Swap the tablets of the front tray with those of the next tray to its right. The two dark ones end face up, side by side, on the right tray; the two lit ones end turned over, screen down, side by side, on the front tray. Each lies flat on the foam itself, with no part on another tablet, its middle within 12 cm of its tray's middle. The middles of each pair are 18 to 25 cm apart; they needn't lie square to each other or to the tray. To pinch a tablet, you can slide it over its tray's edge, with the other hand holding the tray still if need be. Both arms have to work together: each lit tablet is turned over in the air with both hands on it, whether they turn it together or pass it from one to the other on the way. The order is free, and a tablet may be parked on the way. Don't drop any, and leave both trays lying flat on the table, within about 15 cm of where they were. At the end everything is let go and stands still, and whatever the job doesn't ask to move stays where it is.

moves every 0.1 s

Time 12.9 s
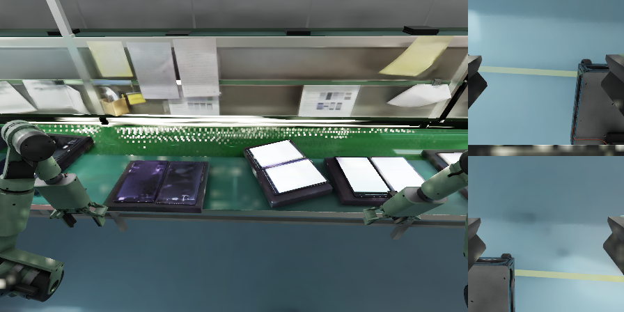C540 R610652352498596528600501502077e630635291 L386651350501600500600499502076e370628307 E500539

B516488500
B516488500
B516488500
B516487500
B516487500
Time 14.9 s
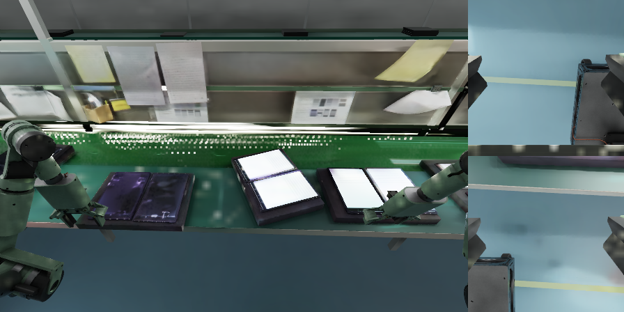C539 R612651352498596528600501503077e633635292 L388651350501600500600499503076e373627306 E500539

B516487500
B516488500
B516488500
B516488500
B516488500
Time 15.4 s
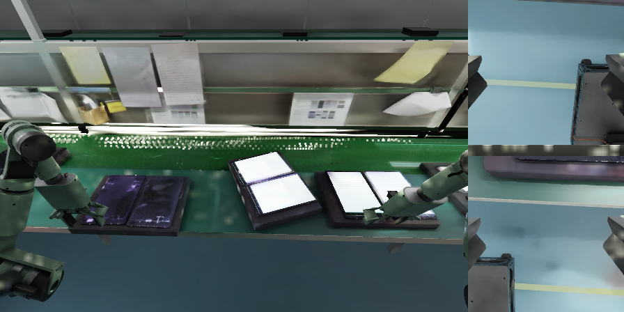C539 R611651352498596528600501503077e631635292 L386651349501600500600499503076e371627305 E500539

B516487500
B516487500
B516487500
B516488500
B516488500
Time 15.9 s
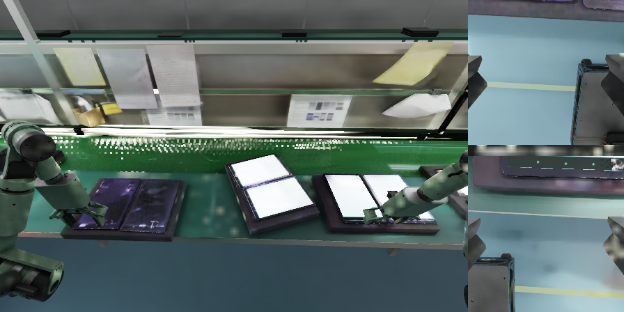C539 R612653351498596528600501502077e633636291 L388653349501600500600499502076e372629305 E500539

B516488500
B516488500
B516488500
B516487500
B516487500
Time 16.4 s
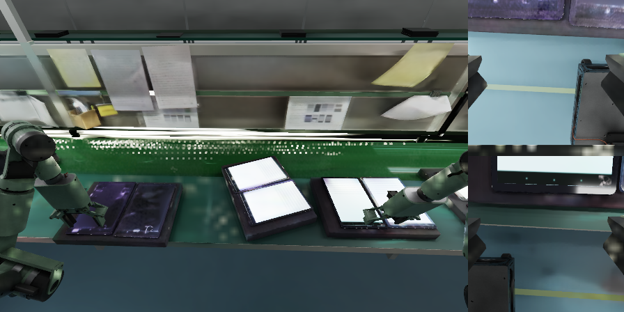C539 R611651351498596528600501502077e631634290 L387651349501600500600499502076e371627306 E500539

B516487500
B516488500
B516488500
B515488500
B515488500
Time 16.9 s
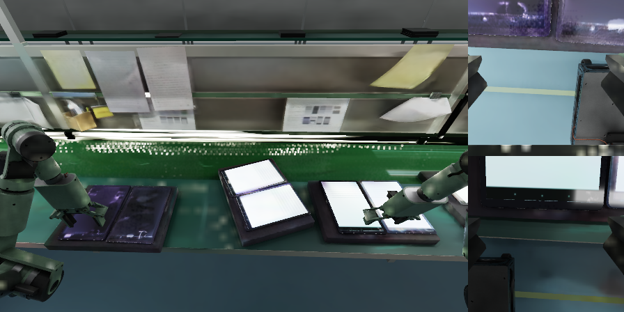C539 R614649351498596528600501502077e634633291 L390649349501600500600499502076e374625305 E500539

B516487500
B516487500
B516487500
B516488500
B516488500
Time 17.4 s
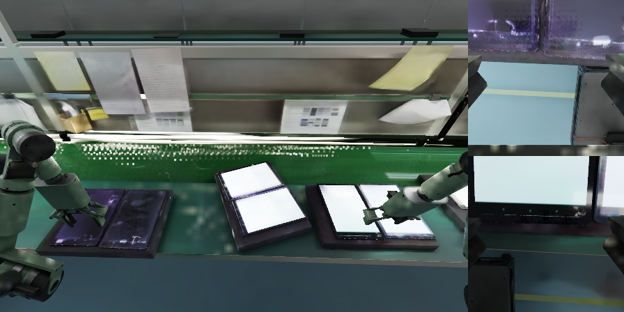C539 R610648354498596528600501504077e631632293 L386648349501600500600499504076e371624305 E500539

B516488500
B516488500
B516487500
B516487500
B516487500
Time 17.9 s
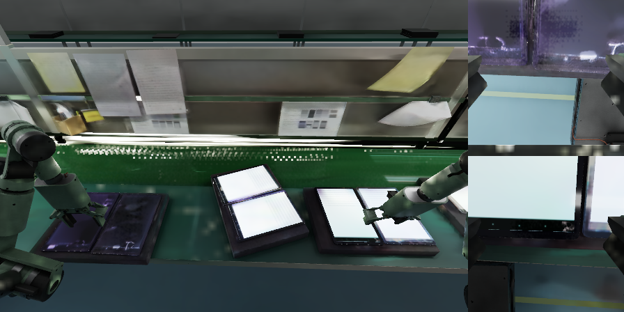C539 R612652352498596528600501502077e632635291 L388652349501600500600499502076e372628306 E500539

B516488500
B516488500
B516488500
B516488500
B516487500
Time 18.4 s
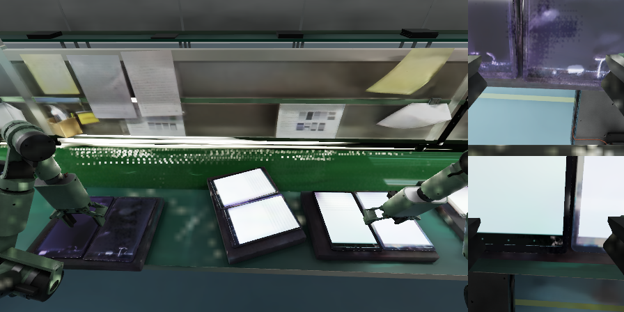C539 R615652354498596528600501502077e635635293 L391651353501600500600499502076e375628310 E500539

B516487500
B516487500
B516488500
B516488500
B516488500
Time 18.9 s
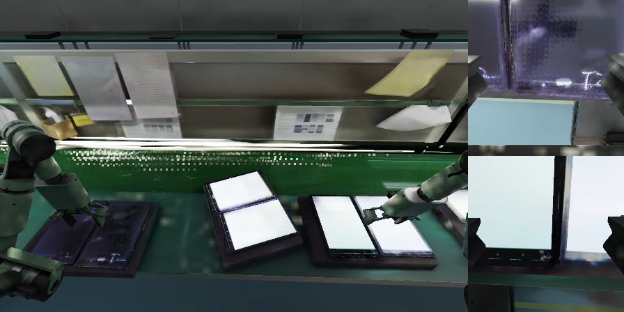C539 R614646356498596528600501503077e634630295 L390646352501600500600499503076e374622309 E500539

B515488500
B515488500
B515488500
B516487500
B516487500
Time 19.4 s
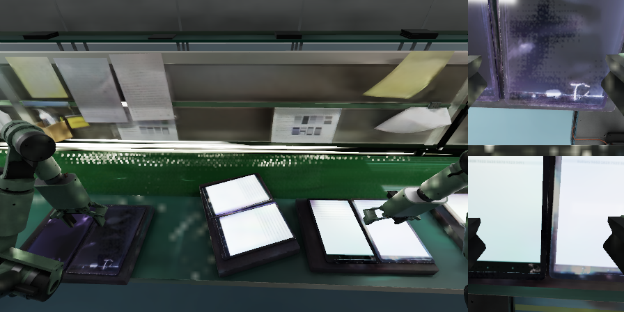C537 R615649354498596528600501501077e635632293 L391648354501600500600499501076e375625310 E500539

B516487500
B516487500
B516488500
B516488500
B516488500
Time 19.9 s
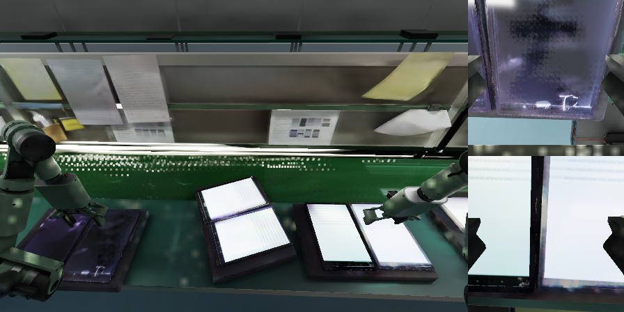C539 R612647352498596528600501503077e633631292 L388647348501600500600499503076e372623304 E500539

B516488500
B516488500
B516487500
B516487500
B516487500
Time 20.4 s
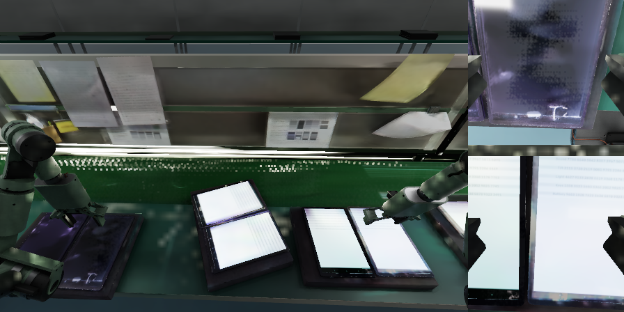C539 R612652354498596528600501504077e633635293 L388652349501600500600499504076e373628305 E500539

B516488500
B516488500
B516488500
B516488500
B516487500
